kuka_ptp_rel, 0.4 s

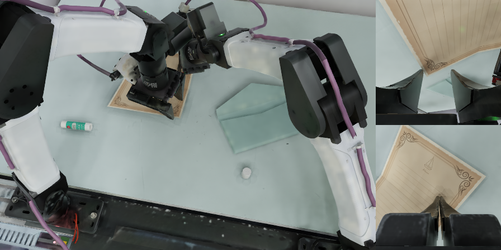R joints 42 139 105 -12 -9 17, 425 118 20, 42 57 -71, 55 -78 -30, 0. L joints -30 103 69 -52 -2 -109, 284 107 54, 8 -1 -100, 98 -20 8, 50. Camera -126 -5 689, 49 9 -87, 18 -98 0

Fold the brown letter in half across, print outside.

R: PTP_REL {A1 0.07, A2 -0.21, A3 -0.47, A4 0.43, A5 0.03, A6 0.16}
L: PTP_REL {A1 -2.23, A2 -7.29, A3 -8.86, A4 9.18, A5 -3.57, A6 -2.15}
L: GRIP(49.7)
